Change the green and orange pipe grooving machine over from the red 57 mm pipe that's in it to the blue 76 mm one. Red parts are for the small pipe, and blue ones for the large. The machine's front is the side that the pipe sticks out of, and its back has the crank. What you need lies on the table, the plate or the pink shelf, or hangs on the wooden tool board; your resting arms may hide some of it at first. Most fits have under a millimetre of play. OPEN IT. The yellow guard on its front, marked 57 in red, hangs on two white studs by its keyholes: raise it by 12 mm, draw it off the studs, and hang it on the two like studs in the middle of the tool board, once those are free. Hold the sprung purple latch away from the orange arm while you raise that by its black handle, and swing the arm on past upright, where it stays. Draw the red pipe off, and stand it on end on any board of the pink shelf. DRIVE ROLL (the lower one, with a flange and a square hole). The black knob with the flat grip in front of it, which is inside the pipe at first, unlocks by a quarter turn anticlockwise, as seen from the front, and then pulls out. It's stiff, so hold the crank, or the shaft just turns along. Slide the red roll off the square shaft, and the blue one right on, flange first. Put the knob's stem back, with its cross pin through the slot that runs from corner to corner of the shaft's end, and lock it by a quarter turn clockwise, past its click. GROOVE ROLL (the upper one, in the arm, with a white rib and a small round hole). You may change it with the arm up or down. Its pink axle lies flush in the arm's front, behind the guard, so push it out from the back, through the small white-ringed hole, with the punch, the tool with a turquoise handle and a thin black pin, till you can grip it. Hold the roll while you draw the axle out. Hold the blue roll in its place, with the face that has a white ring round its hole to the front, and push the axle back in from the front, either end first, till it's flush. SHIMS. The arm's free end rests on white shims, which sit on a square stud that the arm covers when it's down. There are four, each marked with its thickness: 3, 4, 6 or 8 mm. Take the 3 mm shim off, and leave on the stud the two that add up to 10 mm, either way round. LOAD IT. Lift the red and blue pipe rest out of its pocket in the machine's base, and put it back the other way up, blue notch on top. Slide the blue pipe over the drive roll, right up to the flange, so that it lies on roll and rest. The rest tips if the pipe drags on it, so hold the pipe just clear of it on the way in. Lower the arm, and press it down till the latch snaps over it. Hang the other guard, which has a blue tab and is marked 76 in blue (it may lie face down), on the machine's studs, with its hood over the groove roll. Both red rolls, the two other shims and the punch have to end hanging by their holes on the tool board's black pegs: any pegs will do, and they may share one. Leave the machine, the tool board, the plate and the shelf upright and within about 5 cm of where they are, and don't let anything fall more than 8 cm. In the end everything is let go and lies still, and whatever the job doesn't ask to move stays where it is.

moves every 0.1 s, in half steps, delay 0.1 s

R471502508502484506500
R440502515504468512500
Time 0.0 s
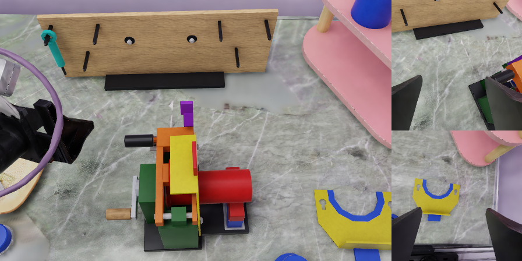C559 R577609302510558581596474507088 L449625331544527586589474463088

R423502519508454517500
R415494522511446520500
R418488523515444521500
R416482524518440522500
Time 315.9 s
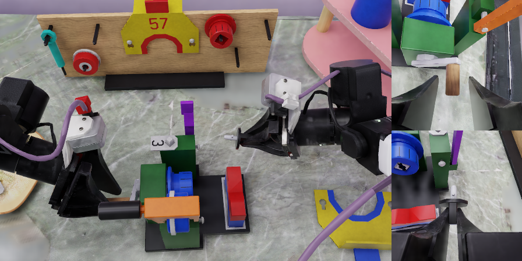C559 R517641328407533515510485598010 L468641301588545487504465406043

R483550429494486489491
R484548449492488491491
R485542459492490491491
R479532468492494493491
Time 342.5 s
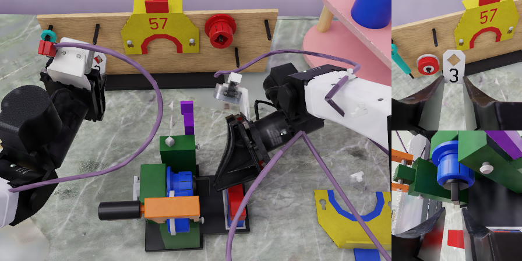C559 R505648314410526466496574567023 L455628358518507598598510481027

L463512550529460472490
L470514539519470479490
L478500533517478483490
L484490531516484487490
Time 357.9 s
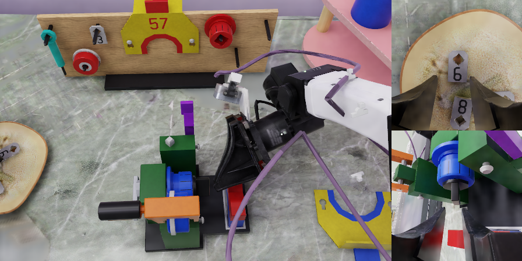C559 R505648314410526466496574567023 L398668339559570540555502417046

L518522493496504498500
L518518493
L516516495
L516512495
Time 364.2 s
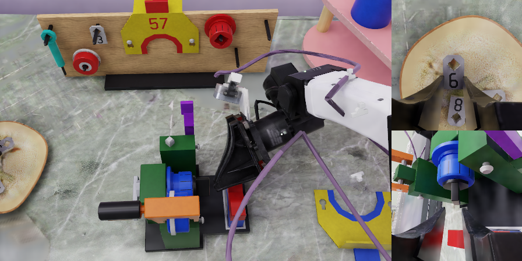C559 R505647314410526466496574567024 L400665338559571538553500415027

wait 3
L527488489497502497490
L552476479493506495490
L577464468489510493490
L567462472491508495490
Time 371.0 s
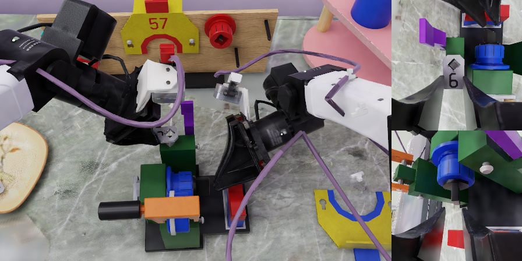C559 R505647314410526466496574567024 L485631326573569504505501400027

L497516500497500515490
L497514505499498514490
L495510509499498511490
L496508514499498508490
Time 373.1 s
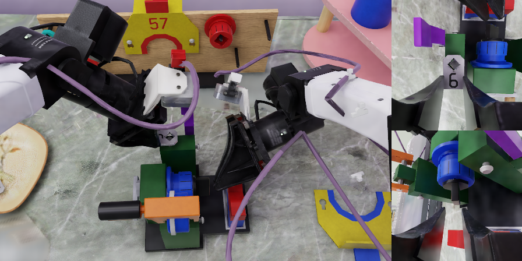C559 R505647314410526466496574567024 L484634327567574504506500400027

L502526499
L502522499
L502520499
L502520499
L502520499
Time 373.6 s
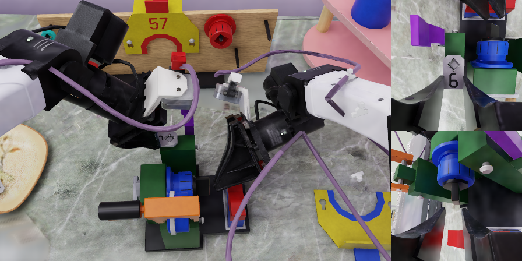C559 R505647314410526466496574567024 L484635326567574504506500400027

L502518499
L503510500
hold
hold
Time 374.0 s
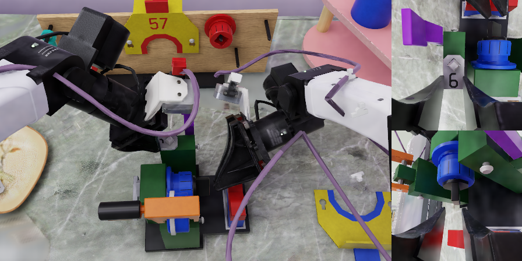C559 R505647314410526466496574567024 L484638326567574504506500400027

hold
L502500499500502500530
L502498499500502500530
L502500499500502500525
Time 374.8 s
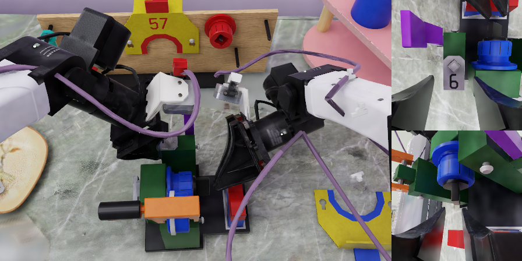C559 R505647314410526466496574567024 L485638327567574503505500400056

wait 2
L485480497
L471462495
L442466501496484501500
L420470506494468502500
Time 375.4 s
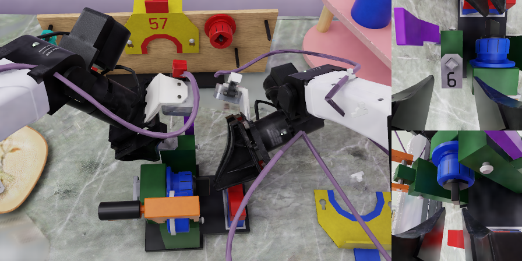C559 R505647314410526466496574567024 L483637326566575502504500400056

L405482510491452502500
L404492505491444502500
L409506502490442503500
L414512505490440503500
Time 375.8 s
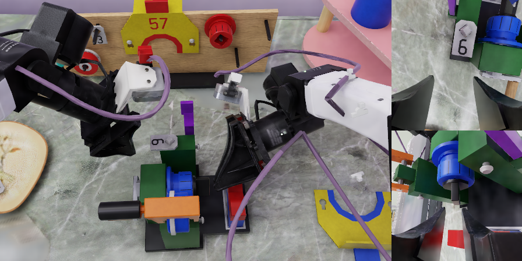C559 R505647314410526466496574567024 L471636327564576511522496403056

L417514508491440505500
L418512510493438503500
L417512508493438503500
L417512508493436503500
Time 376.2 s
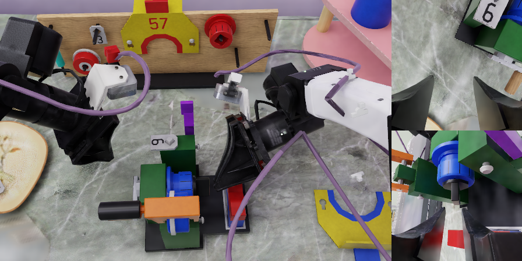C559 R505647314410526466496574567024 L460641327557579521547490412056

L417512508493436503500
L419514508494436505500
L418516507494438505500
L418518507494438505500
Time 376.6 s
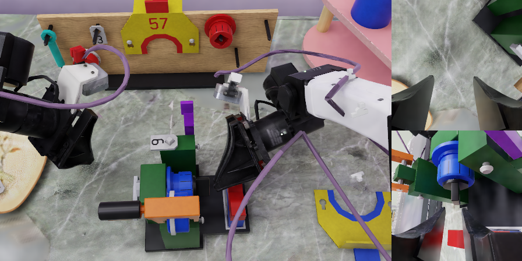C559 R505647314410526466496574567024 L449644326548583530569486429056

L418520507492436506500
L420520506492436506500
L421518504492436506500
L420518503494436505500
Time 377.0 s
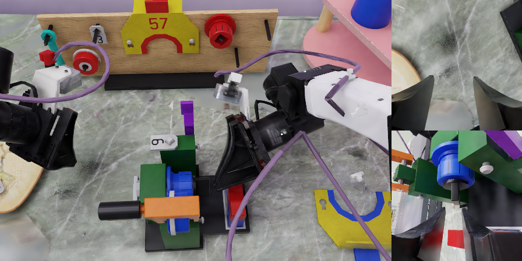C559 R505647314410526466496574567024 L440648326537586535584485448056

L418516504494436505500
L418516504495436507500
L420514506493436508500
L421516504493436508500
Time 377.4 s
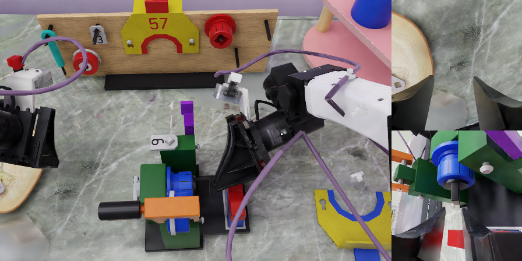C559 R505647314410526466496574567024 L429652326524589538596484476056

L423520500491436508500
L422526496489436509500
L423532493488436507500
L421532492486434508500
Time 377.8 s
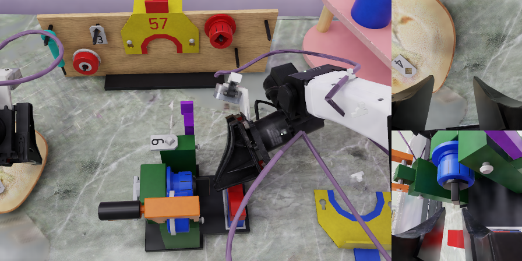C559 R505647314410526466496574567024 L420654326511592538599487503056

L421530494488434507500
L423526498489434509500
L425522499492436509500
L426516501493438511500
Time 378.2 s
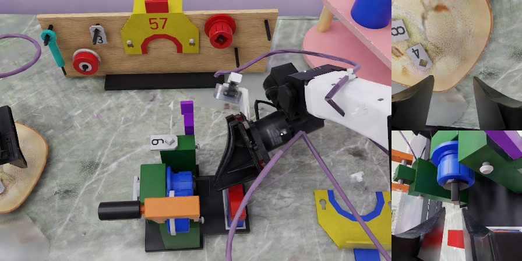C559 R505647314410526466496574567024 L412658325501594533596490527056

L440506505498450510500
L444504507498454510500
L449500507499458508500
L449500507499460508500
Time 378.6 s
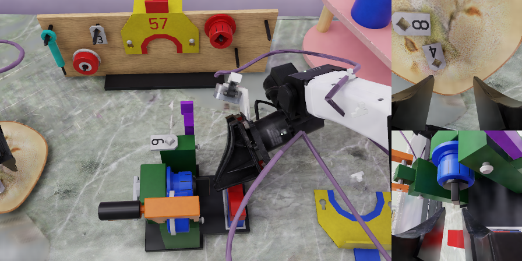C559 R505647314410526466496574567024 L405662324492596526588494548056

L451500503498462510500
L457500504499466508500
L461500503499470508500
L463502502498470507500
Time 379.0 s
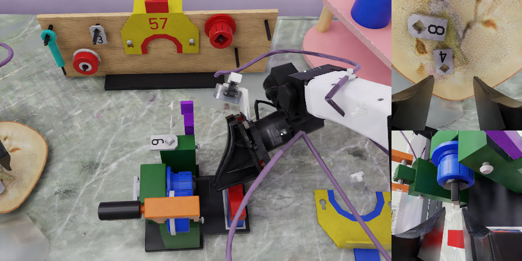C559 R505647314410526466496574567024 L401664324487597522580497560056

L463502502498470507500
L467500504499474506500
L470494504501480507500
L473490504502484506500
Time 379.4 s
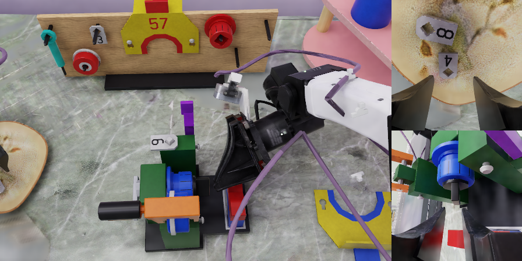C559 R505647314410526466496574567024 L399666323486597519574498567056

L475490504502486506500
L475490504502488506500
L478490505502490506500
L480490504501492507500
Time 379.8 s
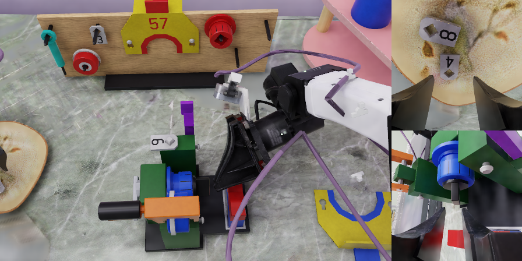C559 R505647314410526466496574567024 L399666324485597519573498568056

L487494500499494506500
L493498498
L499502496
L501502494
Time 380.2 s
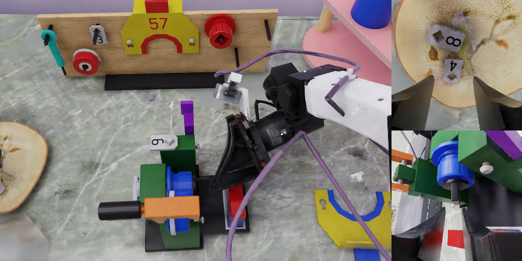C559 R505647314410526466496574567024 L396665325481596520570499571056

L502502496
L502502496
hold
hold
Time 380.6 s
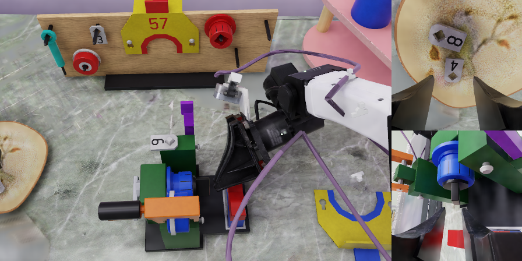C559 R505647314410526466496574567024 L396665324481596519570500571056

hold
L501514504502508499490
L501526507502514499490
L500534510502520499492
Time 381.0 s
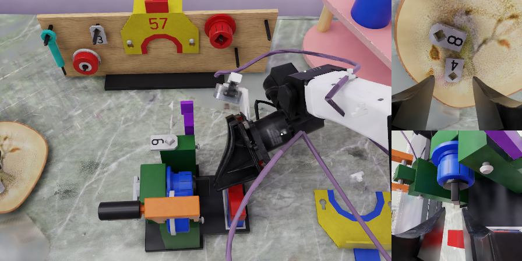C559 R505647314410526466496574567024 L396665324481596518570500571050

L500530510503518497500
L502530506503516497500
L504528502503514497500
L506530501502512499500
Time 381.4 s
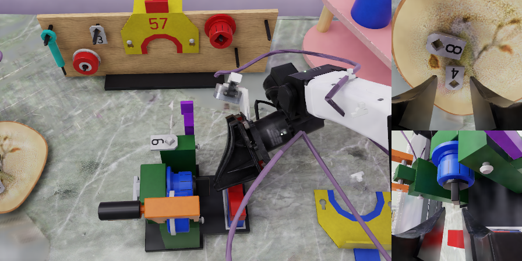C559 R505647314410526466496574567024 L395668325482596519574501568046

L507532499502512499500
L506528501502508499500
L505524503503506497500
L507520502503506497500
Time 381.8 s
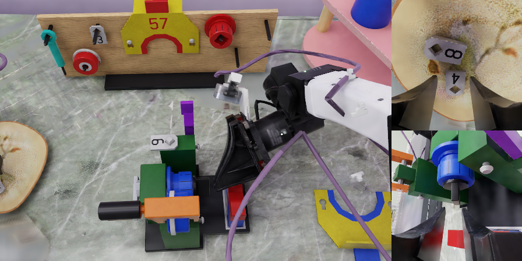C559 R505647314410526466496574567024 L395671325482597519576501565046

L507518499503506497500
L507516497500506497500
L509514495
L507514497
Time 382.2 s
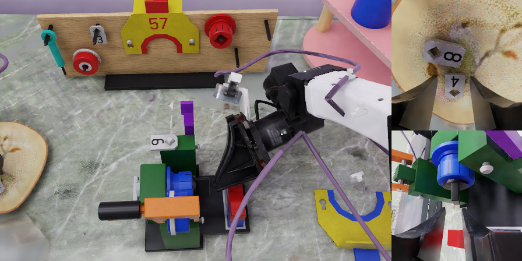C559 R505647314410526466496574567024 L395672326482596519576501565046

L507512497
L507512497
L507510497
L506508498
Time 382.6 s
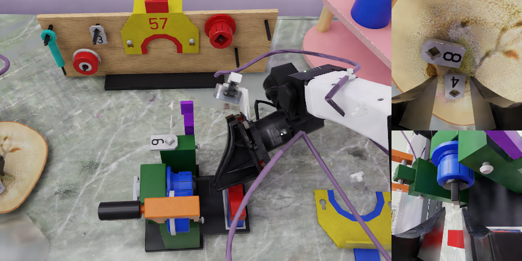C559 R505647314410526466496574567024 L395673325482597519577501564046

L503504500
L504504499
L503504497
L503504497
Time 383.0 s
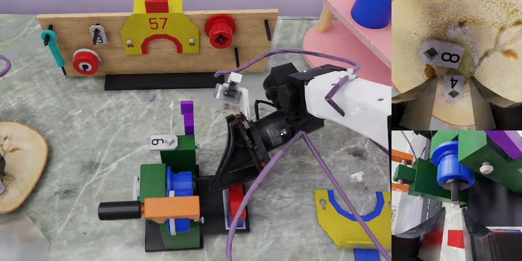C559 R505647314410526466496574567024 L395673325483597520577500563046

L503504497500500500470
L503504497500500500470
L503502497500500500478
L501500494498498501490
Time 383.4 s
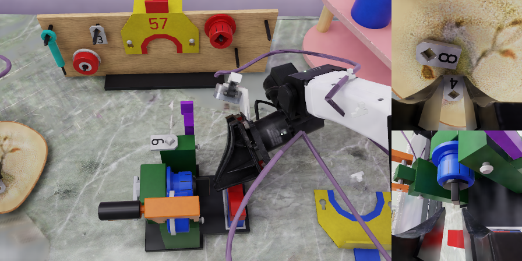C559 R505647314410526466496574567024 L396673326484596521578499563027

L501500494498498501490
L501500494498498501490
L501500494
L501500494
L501500494
L501500494
L501482492497498500490
L503464487
L501456492
L501446494
L498448504
L494450512505498503490
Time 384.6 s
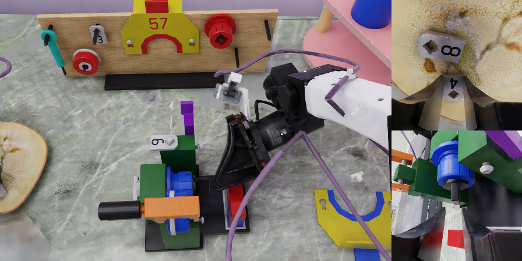C559 R505647314410526466496574567024 L396673323485597517578501563027

L494454515508498504490
L494458515508498504490
L493458516508498504490
L493458516508498504490
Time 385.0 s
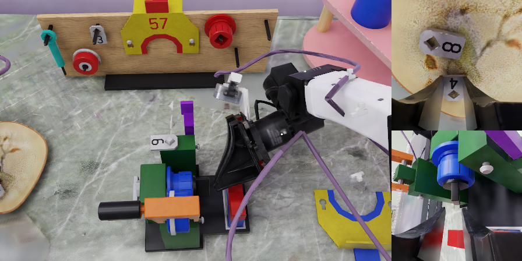C559 R505647314410526466496574567024 L397672323486598516578501563027

L493462516508500504490
L496474511507500502490
L498492501
L500504497
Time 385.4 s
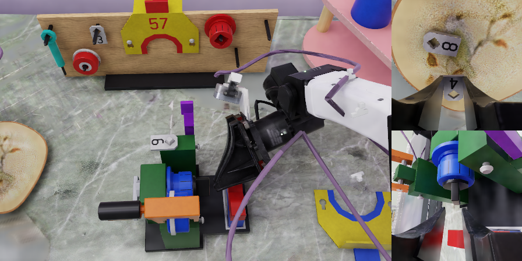C559 R505647314410526466496574567024 L396666326484596521578499563027

L500506497
L499506498
L500506500
L500506500
L500506500
L500506500
L500506500
L500506500
L500506500
L500506500
L500506500
L500504500
hold
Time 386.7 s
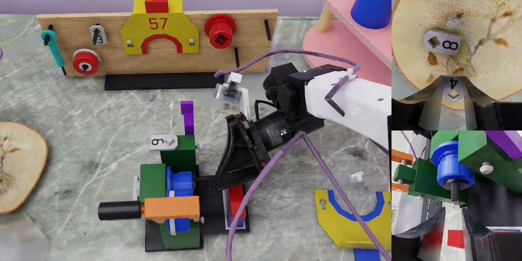C559 R505647314410526466496574567024 L396666325484597520578499563027

hold
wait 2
L524488491498486501490
L550474483496474501490
L562466475493468501490
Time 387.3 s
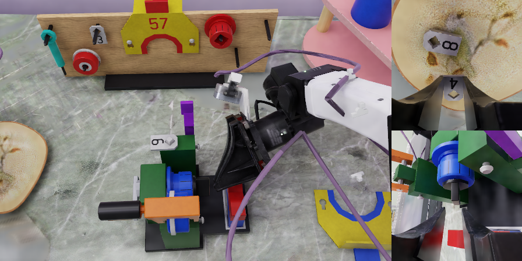C559 R505647314410526466496574567024 L396666325484597520576499565027

L581460476493462501490
L585456481496456501490
L580456487498454504490
L583462497499452506490
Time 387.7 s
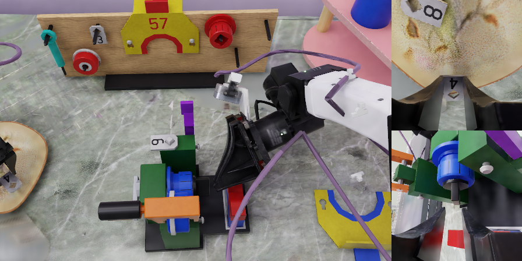C559 R505647314410526466496574567024 L408664323483598513566501575027

L581468504502450509490
L577474507503450510490
L577488512503450510490
L574502515504450512490
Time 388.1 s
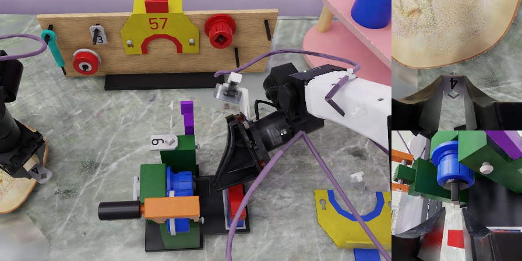C559 R505647314410526466496574567024 L421661326479597512553500585027

L575510519504450512490
L551504513504462512490
L548506515506468511490
L543508512506474511490
